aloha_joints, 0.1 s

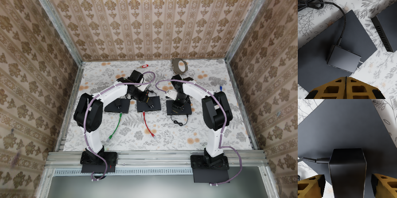R joints 23 113 80 -57 0 -34, 327 -154 49, 0 0 -100, 85 -52 0, 55. L joints -32 107 78 -41 19 -6, 342 57 98, 13 -45 -89, -46 -82 35, 0. Camera -161 -9 975, 50 5 -86, 4 -100 -3
[-0.552, 1.860, 1.365, -0.713, 0.336, -0.098, 0.00, 0.397, 1.966, 1.398, -0.998, -0.006, -0.588, 0.59]

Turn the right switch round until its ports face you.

[-0.552, 1.860, 1.365, -0.713, 0.336, -0.098, 0.00, 0.398, 1.940, 1.417, -1.018, -0.005, -0.594, 0.60]
